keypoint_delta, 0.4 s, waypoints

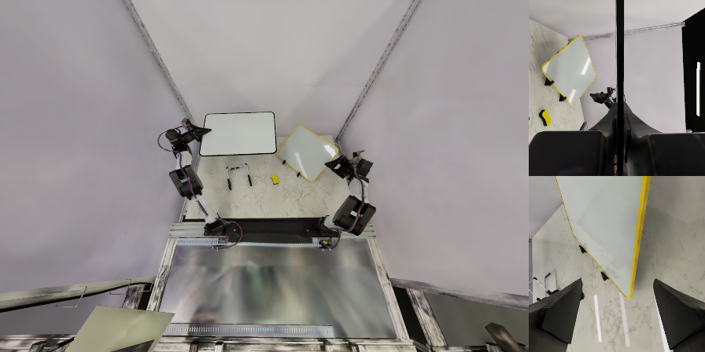R 399 779 513, -26 45 86, 75 65 -12, 83. L -337 601 659, 78 -8 62, -1 -99 -11, 4. Camera 949, -2 86 50, 100 2 0

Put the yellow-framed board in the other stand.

R499515493493500497495510492 L500500500500504501500496499
